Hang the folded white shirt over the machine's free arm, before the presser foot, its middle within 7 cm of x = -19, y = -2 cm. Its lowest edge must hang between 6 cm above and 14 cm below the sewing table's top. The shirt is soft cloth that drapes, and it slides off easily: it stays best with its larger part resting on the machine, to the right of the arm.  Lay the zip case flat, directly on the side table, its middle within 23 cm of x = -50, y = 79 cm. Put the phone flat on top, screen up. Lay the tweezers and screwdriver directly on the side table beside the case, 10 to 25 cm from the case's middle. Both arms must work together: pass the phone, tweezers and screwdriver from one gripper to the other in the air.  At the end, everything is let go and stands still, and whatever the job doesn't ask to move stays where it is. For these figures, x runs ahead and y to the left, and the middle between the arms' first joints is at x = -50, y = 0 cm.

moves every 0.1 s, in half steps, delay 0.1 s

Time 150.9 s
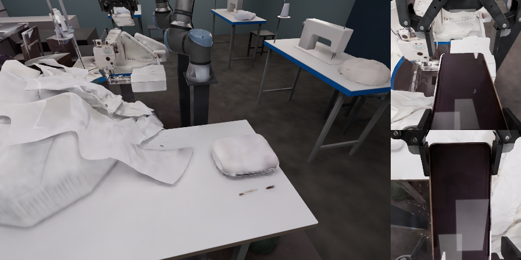C539 R412546523508591459402500480087 L415545505487580559598502519081

hold
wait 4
L498500493502498501490
L495506473503494499490
L492514442504488499490
L491526404506480500490
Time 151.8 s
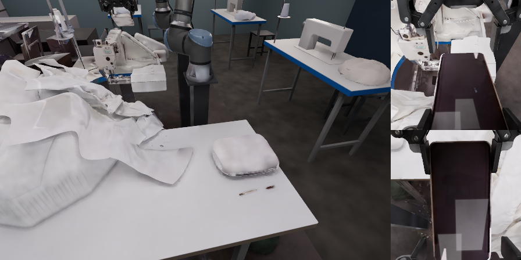C539 R412546524508591459402500480087 L415546503487580559598501520081

L493538360508470501490
L501552318510462501490
L518566280511454504490
L540580245513446505490
L540566296511456504490
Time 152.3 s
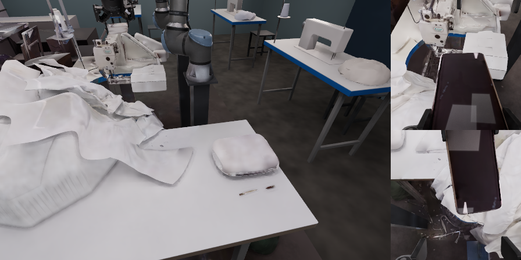C539 R412546524508591459402500480087 L415552481477577560594501535081

L565576277511452506490
L599590261513446506490
L586574310511456506490
L622592286510448508490
L661608276511442510490
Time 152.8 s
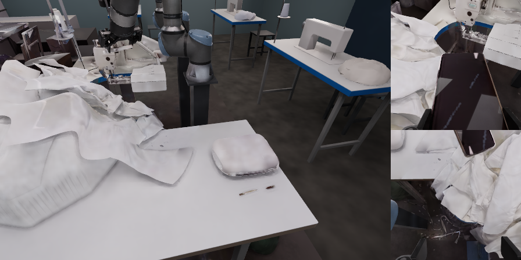C539 R412546524508591459402500480087 L425563447460572556581500558081

L637590321510452508490
L680608308509444510490
L639582364508458509490
L684602351507450511490
L731622351508440513490
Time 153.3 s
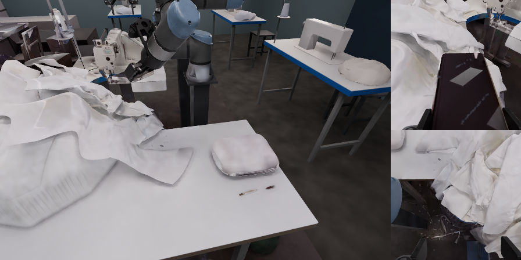C539 R412546524508591459402500480087 L447578419443568546563500578081

L694602383507452511490
L735622386506444513490
L678592425505458510490
L716612430504450512490
L751628444504442514490
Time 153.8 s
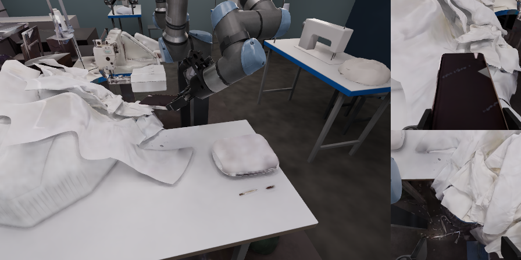C539 R412546524508591459402500480087 L478594401428563531540500592081

L708606459502454511490
L734622476502448511490
L744630497502444513490
L694604503502456511490
L705612519501452511490
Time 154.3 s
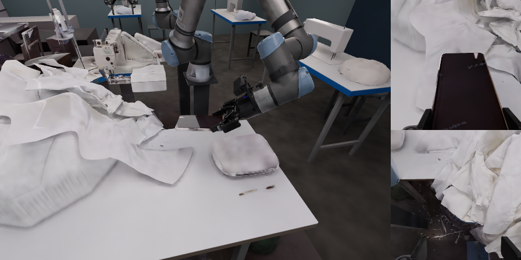C539 R412546524508591459402500480087 L512611394419557511514500599081

L702614535500452513490
L705618549500450513490
L696616558498452512490
L669604562499456510490
L635586557499464508490
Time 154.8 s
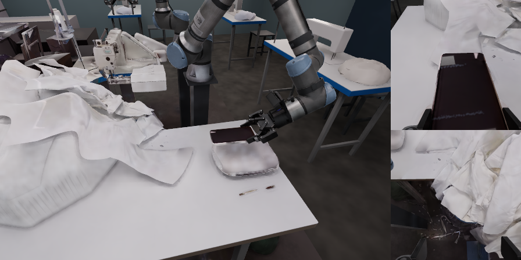C539 R412546524508591459402500480087 L543628399415552490488500599081

L597564544498474506490
L562542530499484504490
L534526518499490502490
L516514510
L507508504
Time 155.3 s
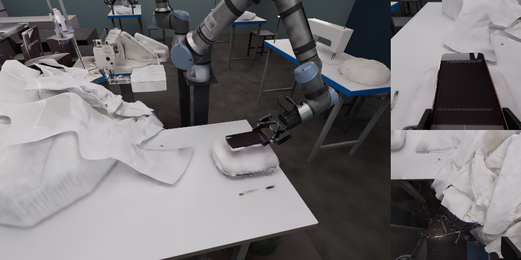C539 R412546524508591459402500480087 L557637405416550479475500597081

L501504503
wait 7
L503512499
L504524499499502502490
L506534500
L509542499
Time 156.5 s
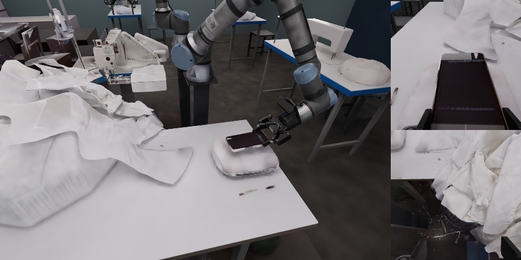C539 R412546524508591459402500480087 L558639406416549478474500597081

L506540500
L506536500
L504526499
L504520499
L503512499498500499514
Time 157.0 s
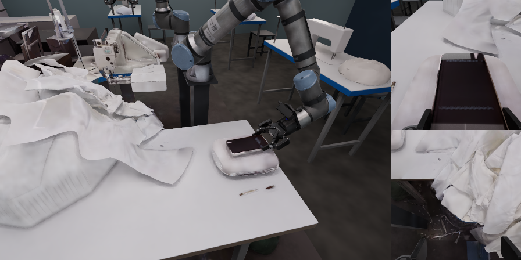C539 R412546524508591459402500480087 L558644406415549478475500597081

L503506499498500499507
L502500501498500499507
L503498499500500500507
L506490502500500500506
L508482503
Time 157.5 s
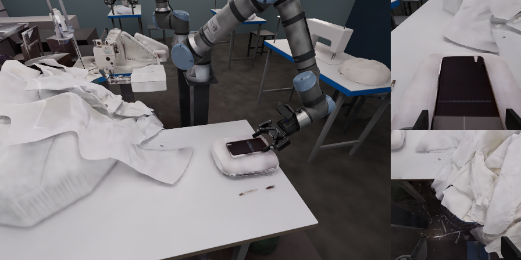C539 R412546524508591459402500480087 L559645406415549478475500597088

L512472502
L518462504
L520456503
L522452503
L522452503
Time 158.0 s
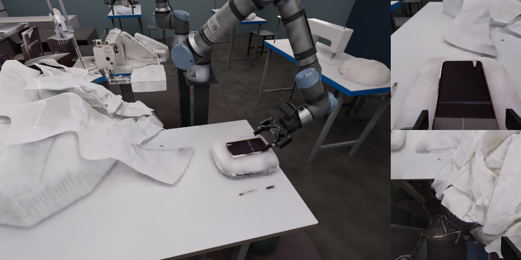C539 R412546524508591459402500480087 L560642406415548478475500597088

L524450504
L523450506
L520460505
L514470503
L510480501
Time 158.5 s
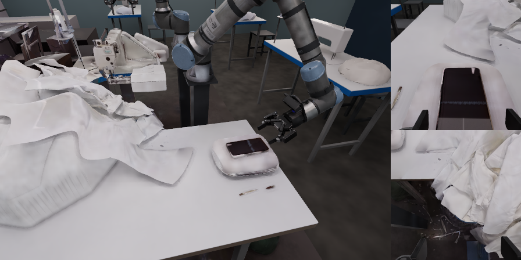C539 R412546524508591459402500480087 L563635407415548478475500597088

L506488500
L506492500
L504494499
L504496499
hold
